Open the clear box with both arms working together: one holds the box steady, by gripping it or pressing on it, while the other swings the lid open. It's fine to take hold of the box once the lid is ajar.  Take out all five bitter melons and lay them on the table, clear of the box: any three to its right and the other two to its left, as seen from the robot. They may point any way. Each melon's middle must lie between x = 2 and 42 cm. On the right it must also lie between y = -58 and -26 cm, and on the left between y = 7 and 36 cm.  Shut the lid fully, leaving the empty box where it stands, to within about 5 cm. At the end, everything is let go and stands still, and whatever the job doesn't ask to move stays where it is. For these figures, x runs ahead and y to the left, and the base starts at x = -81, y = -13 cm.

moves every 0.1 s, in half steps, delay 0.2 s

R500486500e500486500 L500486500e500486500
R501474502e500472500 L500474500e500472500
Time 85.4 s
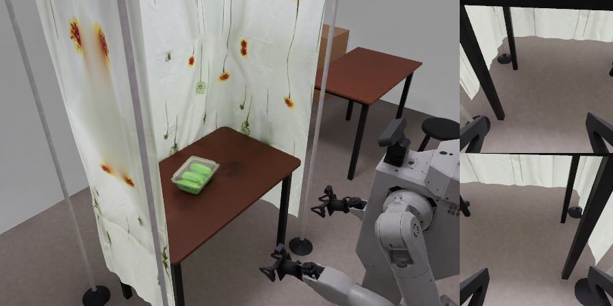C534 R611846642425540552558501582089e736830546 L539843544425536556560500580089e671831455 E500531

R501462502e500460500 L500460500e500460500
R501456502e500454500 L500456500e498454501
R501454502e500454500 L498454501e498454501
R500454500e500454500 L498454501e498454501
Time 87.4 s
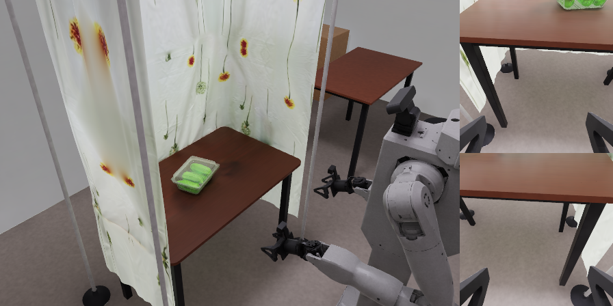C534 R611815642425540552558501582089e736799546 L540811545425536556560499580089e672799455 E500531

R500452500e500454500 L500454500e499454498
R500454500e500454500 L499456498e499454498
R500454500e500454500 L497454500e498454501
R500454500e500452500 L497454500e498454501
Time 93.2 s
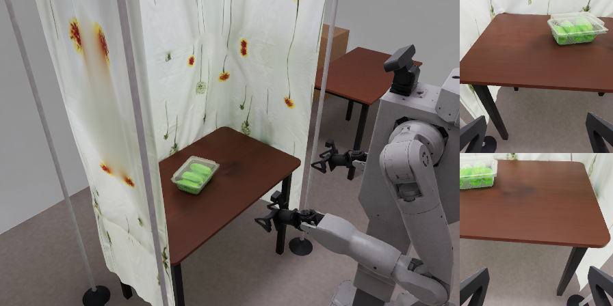C534 R604782648425540553558501581089e729766550 L532778551426536557561499580089e663767460 E500531

B520502496
R500496500 B520502497
B520503497
B520503496
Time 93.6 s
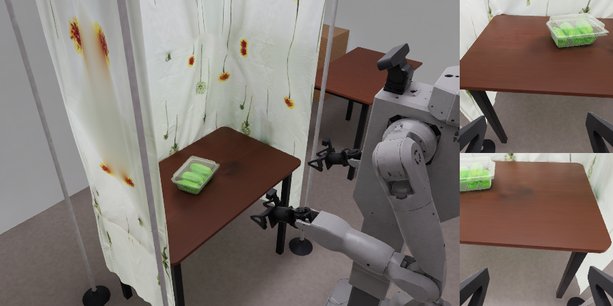C534 R601782651426540554559501581089e725766552 L528778555426536557561499579089e658767463 E500531

B519503496
B519502496
R500496500 B519502496
B520502497
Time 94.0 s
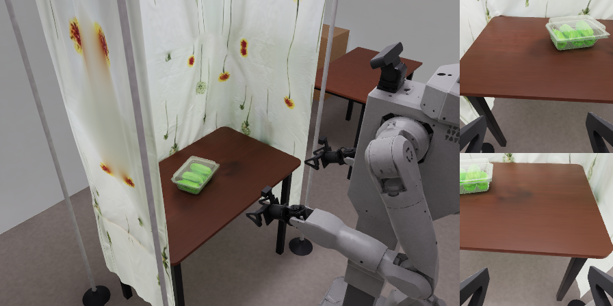C534 R597782654426540554560501580089e721766555 L524778559427536558562499579089e653767466 E500531

B520502497
R500496500 B520502497
B520502496
R500496500 B519502496
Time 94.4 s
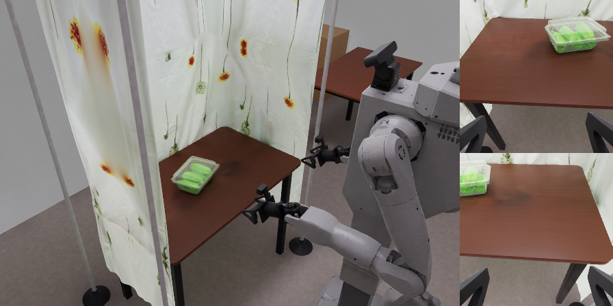C534 R594782657427540555560501580089e717766557 L520778562427536558562499578089e649767469 E500531

R500496500 B519503496
B519503496
B520503497
B520502497
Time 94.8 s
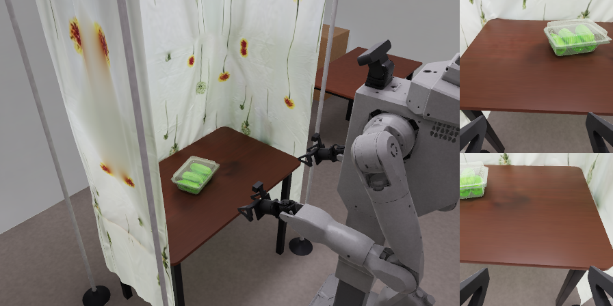C534 R591782660427540555561501579089e712766559 L516778566428536559563499578089e644767471 E500531

R500496500 B520502496
B520502496
R500496500 B520502496
B519502496
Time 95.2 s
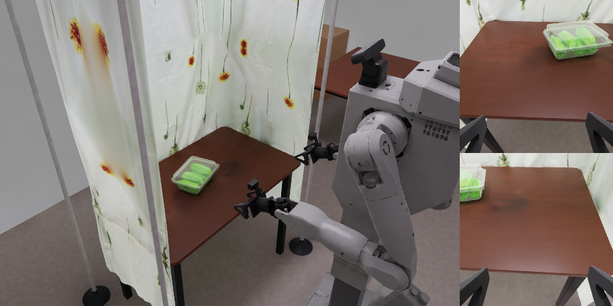C534 R587782664427540556561501579089e708766562 L512778570428536559563499577089e639767474 E500531

B519502497
R500496500 B519502497
B520502496
R500496500 B520502496
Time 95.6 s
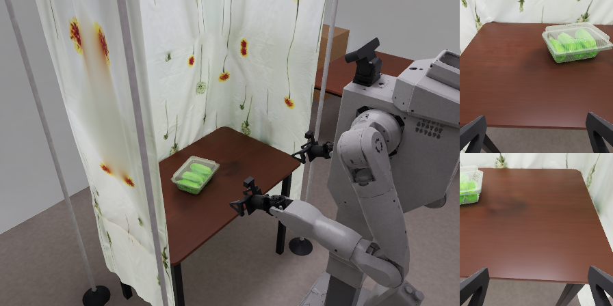C534 R584782667428540556562501579089e704766564 L508778574428536560564499577089e634767477 E500531

R500496500 B520502496
R500496500 B520502496
B519502497
B519502497
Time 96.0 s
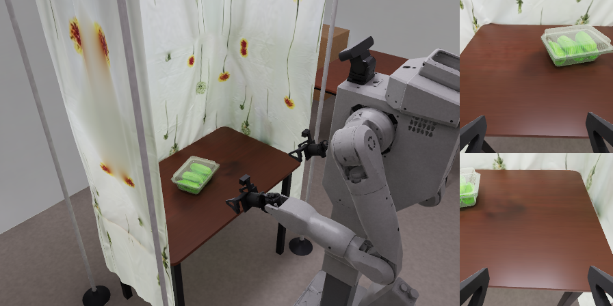C534 R581782670428540557563501578089e700766566 L504778578429536560565499576089e630767480 E500531

B519502497
R500496500 B520502496
B520502496
B520502496
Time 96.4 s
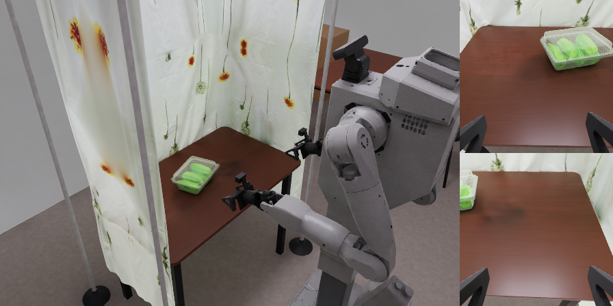C534 R577782673429540557563501578089e696766569 L500778581429536561565499576089e625767483 E500531

R500496500 B520502496
R500496500 B520502497
B519502497
R500496500 B519502496
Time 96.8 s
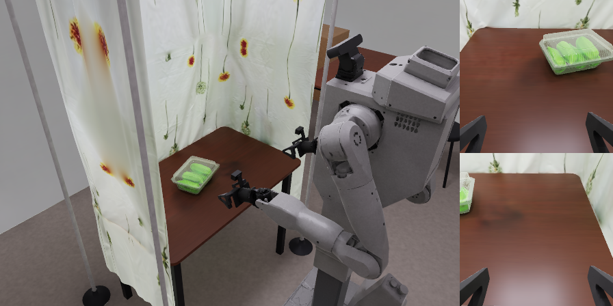C534 R574782677429540558564501577089e692766571 L496778585430536561566499575089e621767486 E500531

R500496500 B519502496
R500496500 B519501496
R500496500 B520501496
B520501496
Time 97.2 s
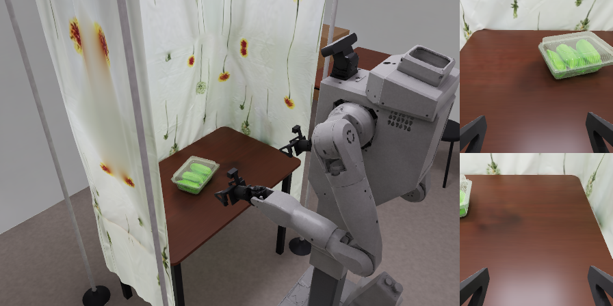C534 R571782680430540558564501577089e688766573 L492778589430536562566499575089e616767489 E500531

R500496500 B520501497
B520501497
B520501497
R500496500 B520501496
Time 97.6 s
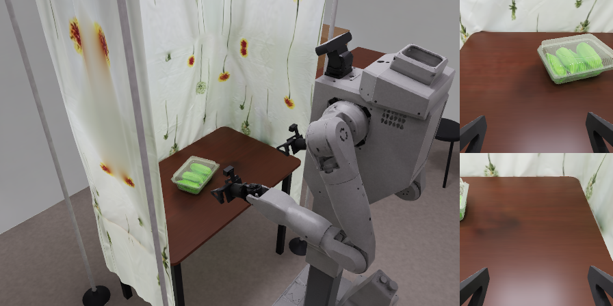C534 R568782683430540559565501576089e684766576 L488778593431536562567499574089e611767492 E500531

B520500496
B520500496
R500496500 B520500496
R500496500 B519500497
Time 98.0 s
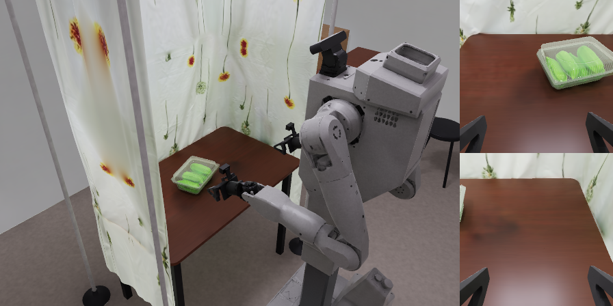C534 R564782686430540559565501576089e680766578 L484778596431536563567499574089e607767495 E500531

B519500497
B519500496
B520500496
R500496500 B520500496
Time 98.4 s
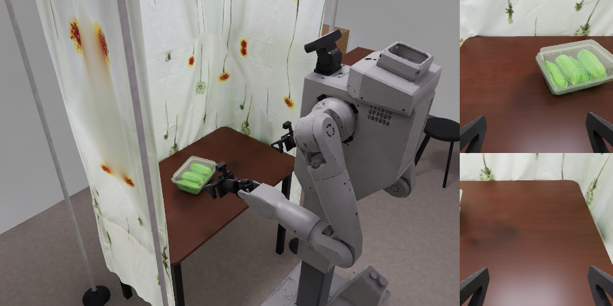C534 R561782690431540560566501575089e676766581 L480778600432536563568499574089e602767498 E500531

B520500496
R500496500 B520500496
B520500497
B520500497
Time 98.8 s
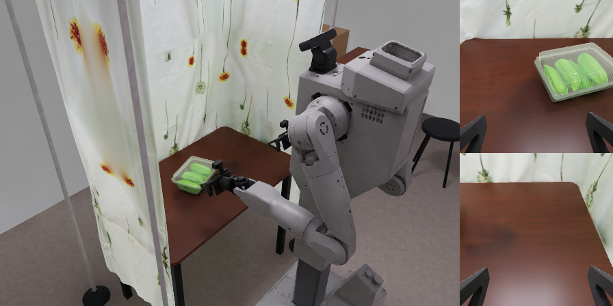C534 R558782693431540560566501575089e672766583 L477778604432536564568499573089e598767501 E500531

B520500496
R500496500 B520500496
B520500496
B520500497
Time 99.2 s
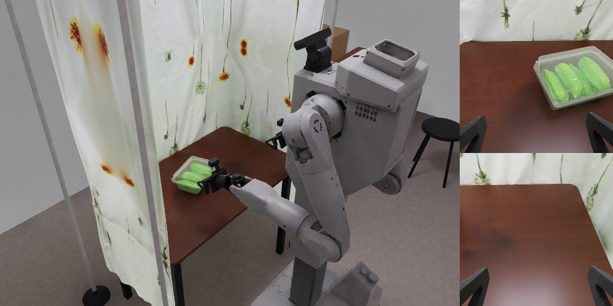C534 R555782696432540561567501574089e668766586 L473778608432536564569499573089e593767504 E500531

R500496500 B519500497
R501496501 B519500496
R500496500 B519500496
R499496501 B515499497
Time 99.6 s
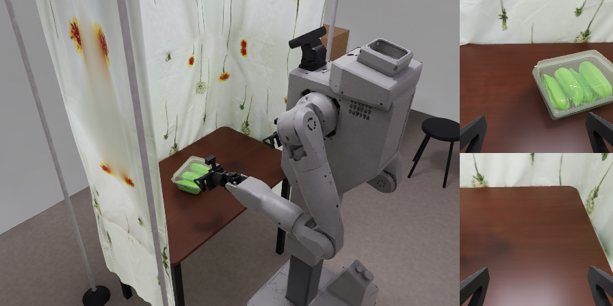C534 R552782700432540561567501574089e664766589 L469778612433536565569499572089e589767507 E500531

R500496500 B510499499
B506499499
hold
hold
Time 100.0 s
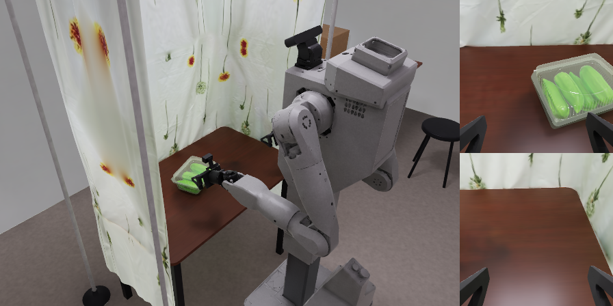C534 R549782703432540562568501574089e662766591 L466778616433536565570499572089e585767509 E500531

R500496500
R500496500
R500496500 E501646
E501646
E500604
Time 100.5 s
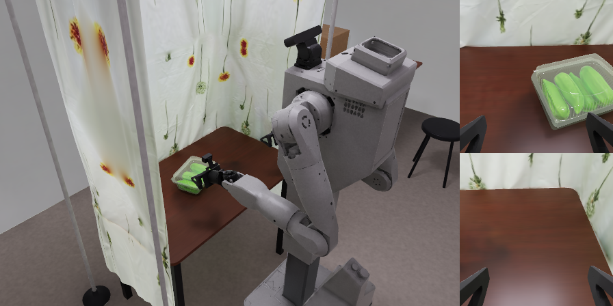C534 R549782703432540562568501574089e661766591 L466778616433536565570499572089e585767510 E500535

R500496500 E500530
hold
hold
R486502491509492495460 L501504501494506508469
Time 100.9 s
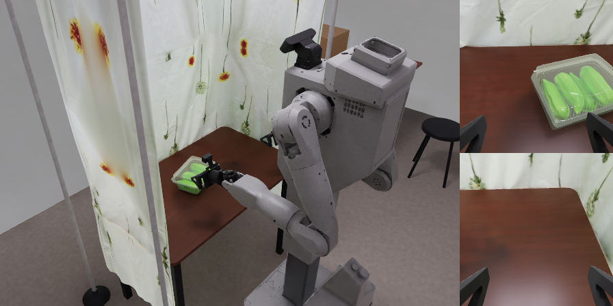C534 R549782703432540562568501574089e661766591 L466778616433536565570499572089e585767509 E500560

R472510482519484491460 L503512506486510518469
R456518473532474484460 L507520507476516527482
R452526471538470479469 L510526507472520531500
R445524469539466478485 L510528507472522534500
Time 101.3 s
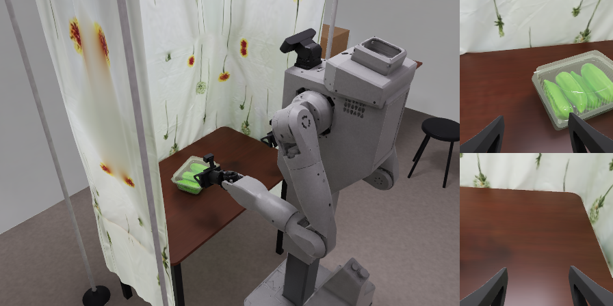C534 R546783700430538561563492577047e664766595 L467779617433535566572510568057e582766506 E500560

R443522471541466479500 L505530506472522534500
R445522472542466481500 L507530507472522534500
R446524471541466479500 L505526509470522536500
R446524471541468479500 L504524510470522536500
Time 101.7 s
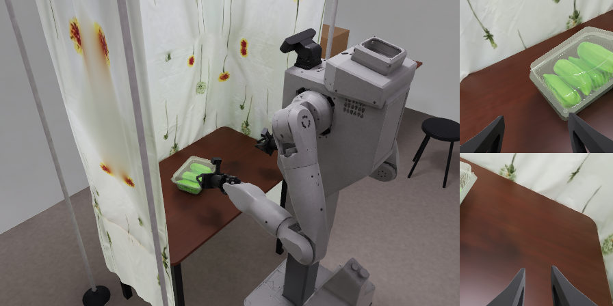C534 R534789693422533553540462583023e670767609 L469786619436533569576539552057e572764496 E500560

R443520474542468481500 L504522510472522534500
R442520472542466481500 L504524510473522536500
R443520474541466479500 L504524510473522536500
R444518478541468479500 L504526510472524534500
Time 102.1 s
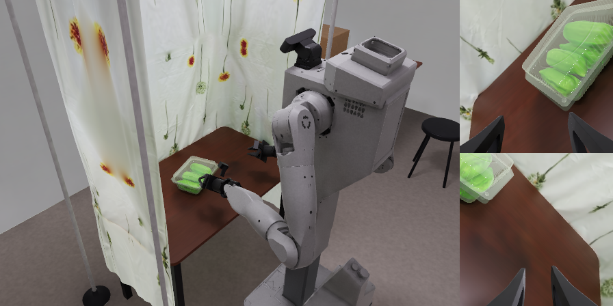C534 R523795685415531543514435575023e671767624 L471792621439532572570565530057e560762489 E500560

R443518476540468482500 L502522509472522534500
R443518476540468482500 L502522509472522537500
R443520476542468481500 L504524510473522536500
R442518478542468481500 L502526511472522534500
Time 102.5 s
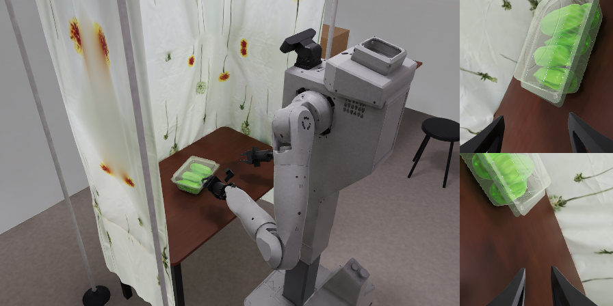C534 R512801677411533532488417554023e666768639 L474797624443532576554584506057e548759485 E500560

R439518478540468482500 L497524511472520534500
R441514489535472484500 L491518517476518530500
R443512498529478487500 L484514521480514526500
R454508509522486491500 L478508523486510518500
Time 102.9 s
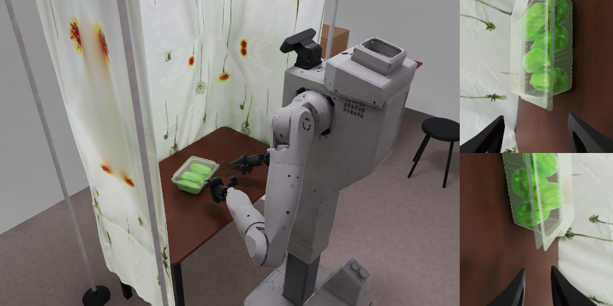C534 R501807670410539521466409525023e658768651 L476803626447533578532593482057e537758484 E500560

R464506511514490495500 L478502526491506511500
R480500508507494499500 L484498515495504507500
R492496500 L493496507
R497496497
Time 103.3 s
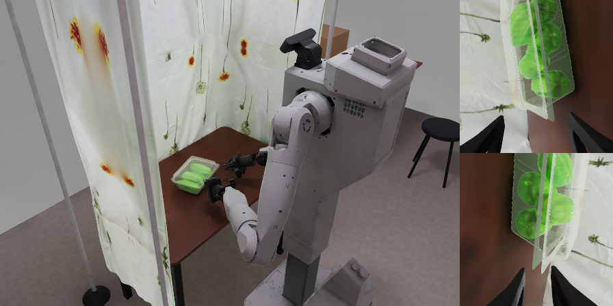C534 R493809672411541518460409509023e650768658 L473806631448534578520594473057e531758487 E500560

R499498496
hold
R499498496
hold
